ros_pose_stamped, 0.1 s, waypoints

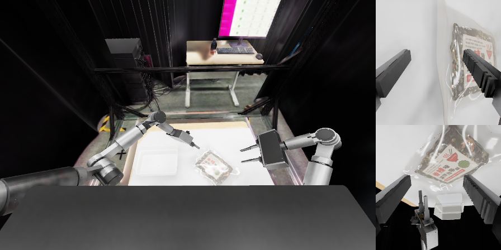R 419 -278 131, 11 63 -77, -99 17 1, 55. L 519 -39 48, -11 -69 -72, -56 -55 62, 55. Base. Head 0 52. Camera 143 -1 738, 62 1 -79, 0 -100 -1
right_pose: {position: {x: 0.4190, y: -0.2777, z: 0.1307}, orientation: {x: -0.604, y: 0.720, z: 0.223, w: 0.260}}
right_gripper: {position: 0.0551}
left_pose: {position: {x: 0.5188, y: -0.0391, z: 0.0478}, orientation: {x: 0.879, y: -0.293, z: 0.061, w: 0.370}}
left_gripper: {position: 0.0549}
base: {forward: 0.0000, left: 0.0000, turn_left: 0.000}
head: {pan: 0.000, tilt: 0.906}

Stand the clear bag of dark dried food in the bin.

right_pose: {position: {x: 0.4187, y: -0.2774, z: 0.1301}, orientation: {x: -0.601, y: 0.720, z: 0.226, w: 0.264}}
right_gripper: {position: 0.0549}
left_pose: {position: {x: 0.5194, y: -0.0390, z: 0.0467}, orientation: {x: 0.879, y: -0.294, z: 0.063, w: 0.371}}
base: {forward: 0.0000, left: 0.0000, turn_left: 0.001}
head: {pan: 0.000, tilt: 0.905}
